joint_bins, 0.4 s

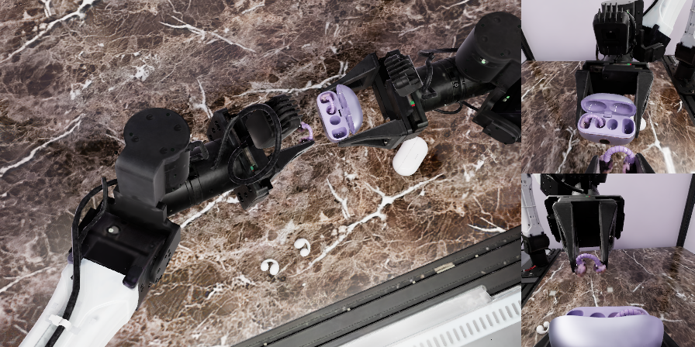R joints 38 99 38 57 -53 -2, 271 -61 182, 8 100 -3, 100 -8 -1, 64. L joints -44 93 60 11 40 14, 258 2 216, 7 -95 -29, -100 -8 1, 28. Camera 135 98 757, 18 -7 -98, -37 -93 0

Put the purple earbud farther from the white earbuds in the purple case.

128 128 128 128 128 128 63 118 138 139 132 118 126 64
